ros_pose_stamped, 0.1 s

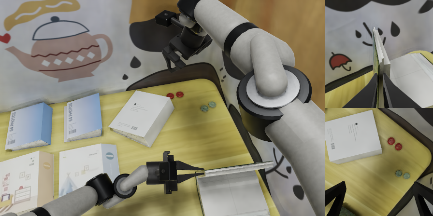R 606 -114 253, 23 17 -96, 60 -80 0, 88. L 323 -95 129, -15 -99 -6, -90 16 -40, 7. Camera 31 66 791, 61 -13 -78, -21 -98 0
right_pose: {position: {x: 0.6061, y: -0.1144, z: 0.2530}, orientation: {x: -0.938, y: -0.314, z: -0.138, w: 0.044}}
right_gripper: {position: 0.0876}
left_pose: {position: {x: 0.3232, y: -0.0945, z: 0.1292}, orientation: {x: 0.351, y: -0.639, z: 0.543, w: 0.417}}
left_gripper: {position: 0.0072}

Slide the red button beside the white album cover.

right_pose: {position: {x: 0.6161, y: -0.1113, z: 0.2406}, orientation: {x: -0.935, y: -0.316, z: -0.154, w: 0.047}}
right_gripper: {position: 0.0806}
left_pose: {position: {x: 0.3251, y: -0.0943, z: 0.1307}, orientation: {x: 0.360, y: -0.628, z: 0.536, w: 0.433}}
left_gripper: {position: 0.0022}
